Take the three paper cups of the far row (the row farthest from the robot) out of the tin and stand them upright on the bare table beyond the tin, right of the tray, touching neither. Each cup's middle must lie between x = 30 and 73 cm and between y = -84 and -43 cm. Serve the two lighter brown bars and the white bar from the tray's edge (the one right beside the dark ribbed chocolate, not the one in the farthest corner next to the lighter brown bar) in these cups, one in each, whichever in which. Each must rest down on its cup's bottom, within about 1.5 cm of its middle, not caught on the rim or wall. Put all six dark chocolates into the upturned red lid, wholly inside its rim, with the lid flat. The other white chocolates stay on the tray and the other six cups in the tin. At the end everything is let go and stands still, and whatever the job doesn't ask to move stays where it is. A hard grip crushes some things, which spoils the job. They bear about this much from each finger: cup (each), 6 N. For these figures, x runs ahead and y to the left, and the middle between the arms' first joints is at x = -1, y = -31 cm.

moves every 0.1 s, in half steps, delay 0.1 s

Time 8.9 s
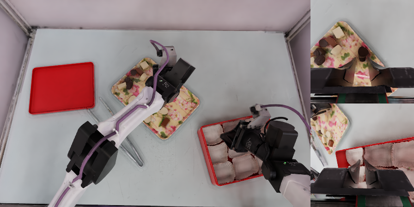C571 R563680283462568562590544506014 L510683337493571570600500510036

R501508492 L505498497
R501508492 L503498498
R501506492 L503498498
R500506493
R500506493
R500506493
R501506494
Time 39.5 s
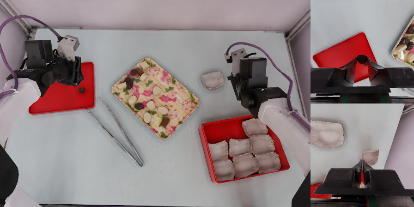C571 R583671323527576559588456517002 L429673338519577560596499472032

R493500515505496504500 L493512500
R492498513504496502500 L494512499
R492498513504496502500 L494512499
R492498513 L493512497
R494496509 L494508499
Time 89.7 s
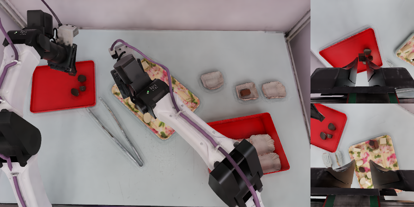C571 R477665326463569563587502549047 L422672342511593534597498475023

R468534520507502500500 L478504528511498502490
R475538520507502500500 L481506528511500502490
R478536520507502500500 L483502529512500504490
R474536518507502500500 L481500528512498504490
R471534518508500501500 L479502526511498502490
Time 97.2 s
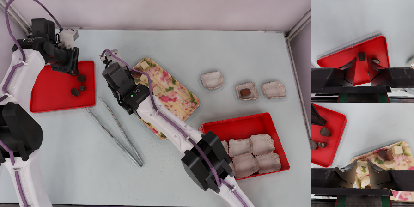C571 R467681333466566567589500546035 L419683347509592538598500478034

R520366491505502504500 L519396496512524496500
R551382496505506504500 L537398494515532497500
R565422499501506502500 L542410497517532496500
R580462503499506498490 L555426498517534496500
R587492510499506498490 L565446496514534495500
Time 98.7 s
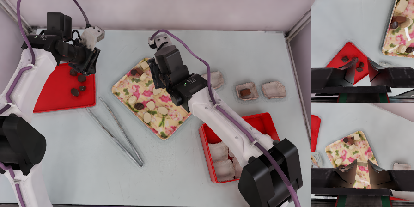C571 R508663334474568569593499536035 L443670343530588538580499439034

R556484514509498506490 L559470505517528493500
R569492508506496505490 L564470504519532492500
R548490506506496505490 L555468506517526493500
R554488511508496504490 L558468506517528493500
R556490510508496504490 L559468505517528493500
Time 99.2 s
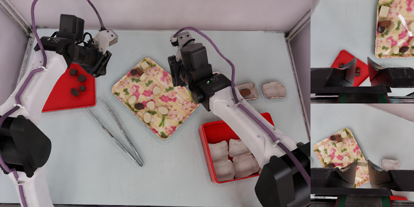C571 R523663336477568570595500532035 L453670342536586537570500429034

R566496508507496503490 L565468506519532492500
R545494505505494504490 L555470506516526491500
R554496511508496504490 L558474503516528491500
R556498510508496504490 L559478505516528491500
R569504508507496503490 L567482505516532491500
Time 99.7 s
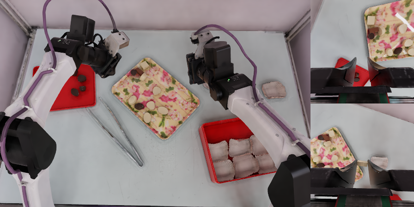C571 R537663338479567571596499529035 L462669342543583535560503420034

R548500506505496504490 L557484504514526492500
R550502509507496503490 L557490504513528491500
R542504507508494504490 L551494506511526492500
R539510504507494503490 L547498508511524492500
R533510506507494503490 L546502510510522493500
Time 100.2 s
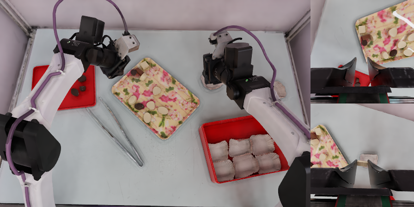C571 R550666339481567571596500526035 L470668341549581533550506413034

R530504508507494503490 L544504511510520493500
R515500507507494503490 L532506512508516494500
R503506505507492503490 L530506515508516494500
R497512502505492504490 L529508517508516494500
R498516501505494504490 L529510517508516494500
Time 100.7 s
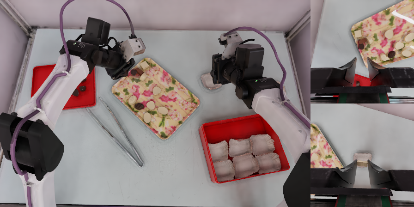C571 R557667340481567572597499525035 L475669341552580531543507410034

R497518502505494504490 L530508515507516493500
R502520503504494502490 L532504514509516491500
R502522503504494502490 L531502517509516491500
R501522504502494503490 L531502517510514493500
R497522502502494503490 L527502515508512494500
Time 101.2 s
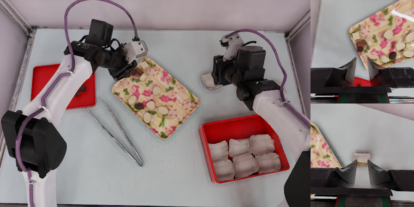C571 R559668340481565573597499526035 L477671341554579529539508408034

R493522500501494502490 L522500514508510494500
R490522500 L519496513507508493500
R489522498 L517496515507508493500
R490522500 L516498513505508494500
R490522500 L515498511505508494500
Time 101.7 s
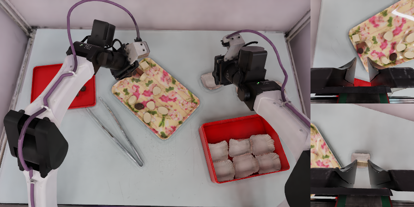C571 R559668340481565574597499526035 L478672341555578529537509407034

R492522499 L512498511504506495500
R492520499 L509496509504504495500
R494518499 L506494505
R497514500 L502496503
R500510497
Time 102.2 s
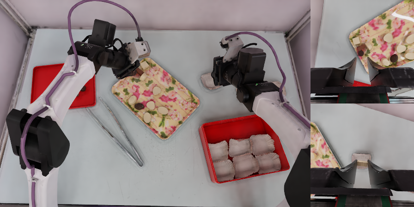C571 R559670340479564574596500528035 L480672343558576529534510407034

R500506497
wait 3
R494512502
R488526501
R490538502 L502516503
R490544500 L507528507
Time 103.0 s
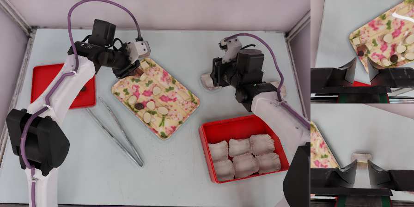C571 R559674340479565573596500528035 L481671343558576529534510406034

R491532501 L507534507
R491518504 L509542506
R490508507 L509540503
R490504507 L511536502
R491506504 L510530500
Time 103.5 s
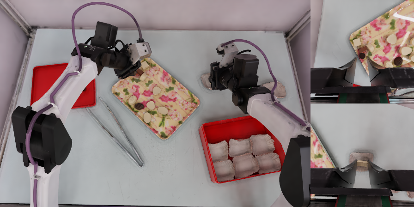C571 R559679340479565573596500528035 L481676345558576530534511407034

R491510501 L509530499
R491510501 L506530498
R490510500 L507530500
R490510500 L506532498
R492508499 L505528497
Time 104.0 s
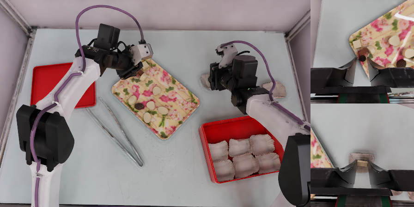C571 R558680340479565573596500528035 L483678346559575530533511406034

R490504500 L504520495
R491502501 L504514495
R491502501 L502512496
R491502501 L501512494
R491500501 L501512494
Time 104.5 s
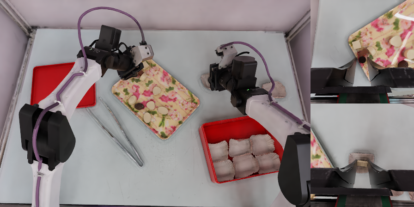C571 R558681340478565573596500528035 L483680346559575530533511406034

R493500500 L501512494
L501512494
L498512497
R504498502 L496510498
L494508499
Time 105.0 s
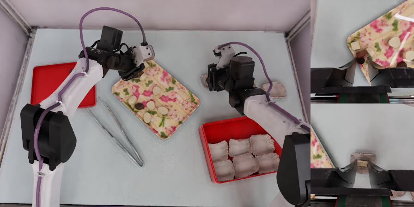C571 R557681340478565573596500529035 L484681345559575529534510406034

L494506499
L494504499
L496504498
L496504498
L498504497
L498504497
L498502497
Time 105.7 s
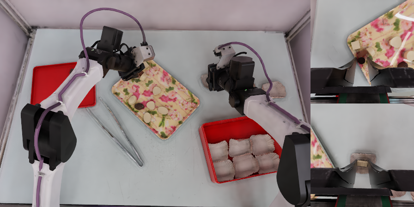C571 R557681340479565573596500528035 L484681346558576530534511407034

L498504497
L497502495
R501498502500500500514 L498502497498500501484
R501498502500500500507 L499502496498500501484
R501498502500500500505 L498504494497500502488
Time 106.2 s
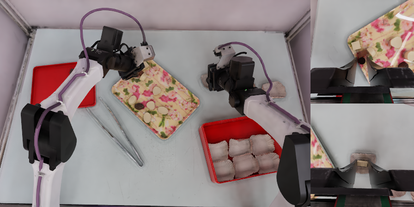C571 R557681340479565573596500528040 L484681346558576530534511407027

L498502494498500501494
L497502495498500501494
L497502495498500501494
L497502495498500501504
R503472498 L494474495
R504448495 L490448492
R496420491500496500500 L486410490496494501500
R491392487501492502500 L486372490497490500500
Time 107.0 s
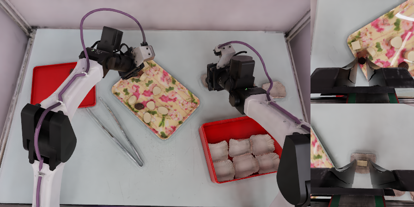C571 R557681340479566572596500528042 L483681345558576529534510407024

R463394492504486502484 L464370494500484497490
R434410497507480503484 L439378496507480495490
R409442495504476502488 L412394493508476494490
R418474484500478500500 L424416499508480494490
R415488483497476500500 L423432505508478494490
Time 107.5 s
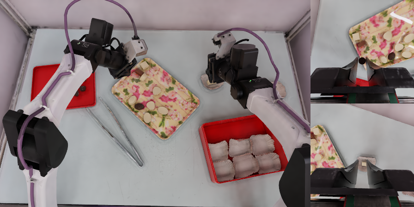C571 R550667342474563573594500533026 L475670341554579529542504409024

R420494490497478500500 L428446509511480495490
R412494496499476498500 L418454498508478494490
R423500495499478498500 L434446510514482495490
R420508490497476500500 L428436519518482495490
R420512490494476499500 L426434520520482493490
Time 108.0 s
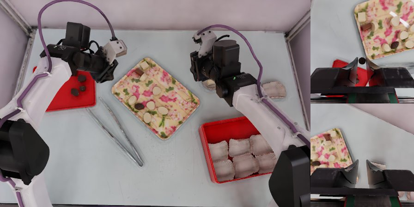C571 R536665342466562571590500543026 L460671337550581531553500415024

R409508495497476500500 L418442511517480493490
R422504493497478500500 L434444514517484493490
R419506488497476500500 L431444516518482495490
R419506488496476498500 L433444515518484495490
R411504494499476498500 L422446508515482494490
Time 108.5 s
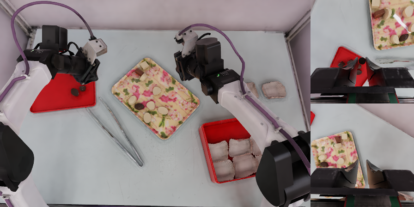C571 R522665343459562567585501552026 L446670335547581537562500422024

R424506489498478497500 L433444512515484494490
R419510486496476498500 L429446513518484495490
R420512487496476498500 L430452512517484493490
R411510494497474500500 L422456508515482494490
R426512488496478498500 L436452513515486494490
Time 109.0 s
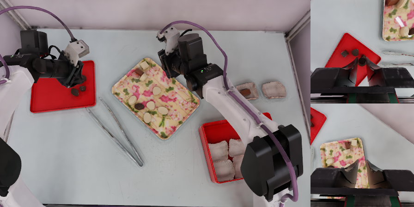C571 R507665346451561563579500561026 L430671333542581541572498431024

R425516484496478498500 L438458516517486493490
R431518482495478496500 L448462517518488495490
R432514489498478497500 L451466514515488494490
R436516489498480497500 L452464519517490496490
R445516484496482498500 L457460523518490495490
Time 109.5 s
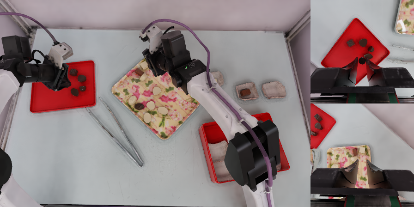C571 R496666347446560559574500568026 L419673332538581544578497437024

R462514480495484496500 L474460523518494495490
R471514483496486498500 L487468524517496496490
R474516484496486498500 L496472525515498494490
R472516488496486498500 L497476527515496494490
R469518487496486498500 L494480526514496495490
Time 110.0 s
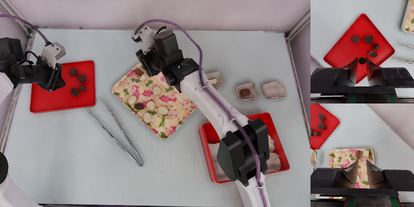C571 R491668348443561556570500571026 L414674332536580547581498441024

R468520486496486498500 L493486525514496495490
R469520483496486498500 L491488526512496496490
R470516482498486497500 L491490526512496496490
R475512481498488497500 L492488523511496495490
R481508479499490498500 L493488522509496496490
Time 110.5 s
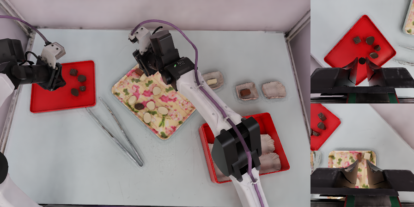C571 R488670348442561554569500573026 L414674333536580549582499442024

R483504483497490500500 L494488519509498496490
R486504483497492500500 L494488519509498496490
R486504483499492498500 L494488519509498496490
R487504485499492498500 L494488516508500497490
R489504488499494498500 L496488515508500497490
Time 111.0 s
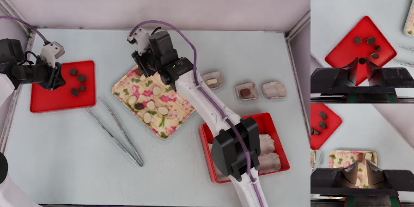C571 R487670347441561553567500574026 L413674334535579550583499444024

R494504492 L499490513505500497490
R500504497 L502490510
R504502499 L503492508
R504500502 L500490507
R504500502 L500490507
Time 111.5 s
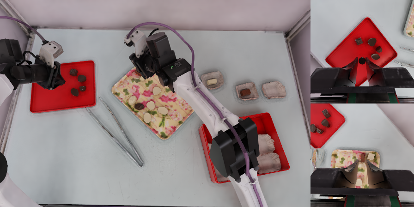C571 R485671346440562551565500576026 L413674335536578552583499444024

R504500502 L500490507
R504500502 L499492506
L498494504
R504500502 L500496503
hold
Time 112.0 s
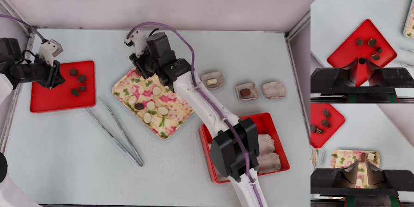C571 R485671346440562551565500576026 L413673336536577553583499444024

hold
hold
hold
L500502497
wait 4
R495516503
R490530507
R487536509 L506514505
R486540515 L511522512
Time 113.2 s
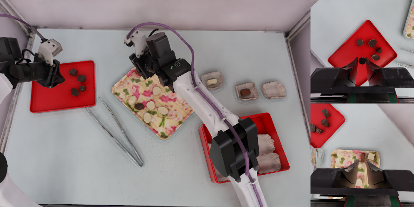C571 R485672346440563550565500576026 L413673336536577553583500444024

R484530516 L513528515
R484506516505502504500 L509520516
R483494517508500504500 L510512518505502504490
R479490519509500506500 L508506519508502504490
R478494520509500506500 L508508519508502504490
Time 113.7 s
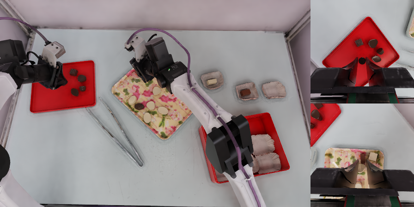C571 R485679346441565549565502576026 L414678336537578551583497444024

R480500517508502504500 L505512514505500504490
R480506514505500504500 L504518509
R479506515505500504500 L503520505
R477502516505500504500 L504522502
R481500511505500504500 L504520499
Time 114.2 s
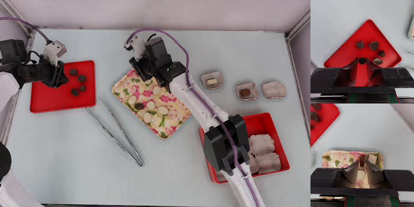C571 R484681348441564550565501576026 L414678338537577553583499444024

R483498504 L505520497
R486496500 L505520494
R486494500 L507520493
R486496500 L506522491
R486496500 L504520492
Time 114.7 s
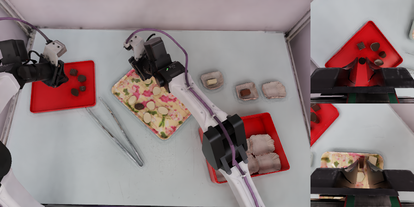C571 R484682349441563550565501576026 L414679339537576554583500444024

R487494502 L502512496
R488496501 L497504500
R491496501
R496496505
R501498504
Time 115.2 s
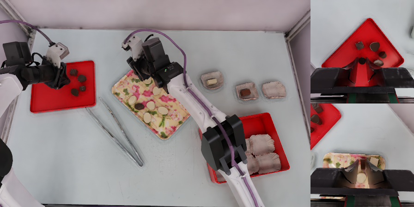C571 R482681349440562550565501576026 L415681338536577553583500444024

R502500503
hold
hold
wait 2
R501498502500500500486 L500498500500500500514
R501500502500500500486 L500498500500500500511
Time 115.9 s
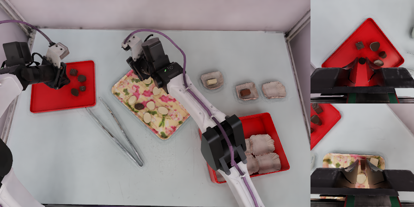C571 R482681349440562551565500576024 L415681338536577553583500444024

R501500502500500500490 L500498500500500500509
R503502500
R503504500
hold
R505476497
